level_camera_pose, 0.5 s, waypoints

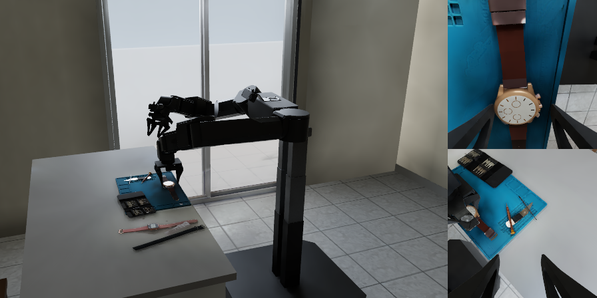R -315 634 1935, -31 71 -63, -90 0 44, 49. L -228 782 1742, 4 100 0, 94 -4 33, 64. Base. Camera 805, 0 34 94, 100 0 0
R421659734469571437410500544049 L443696685504600500594496533064 B500500500

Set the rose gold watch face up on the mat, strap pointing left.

R421659734469571437410500544050 L446677668501600500594499534064 B500500499
